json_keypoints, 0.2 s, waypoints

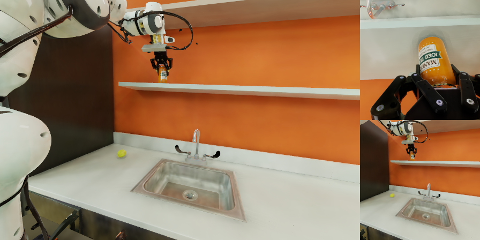R 740 -18 575, 46 0 -89, 2 100 1, 58. Camera -91 -364 423, 96 25 -15, 26 -96 5
{"arm": {"points": [685.0, -17.8, 681.5, 738.7, -56.9, 574.2, 740.6, 20.9, 575.1]}}

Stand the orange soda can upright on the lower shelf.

{"arm": {"points": [684.4, -18.2, 677.6, 738.0, -38.1, 570.5, 739.0, -0.9, 570.5]}}
